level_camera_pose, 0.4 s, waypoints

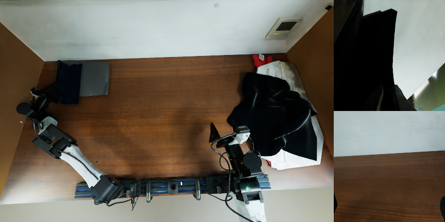R 236 610 180, -19 10 98, 97 14 18, 98. L -627 720 439, 33 -8 94, -22 -98 0, 10. Camera 795, 0 93 37, 100 0 0
R559653295481510598597514518098 L343680360533492594478402500010

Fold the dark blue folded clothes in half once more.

L343680360533493594478402500034
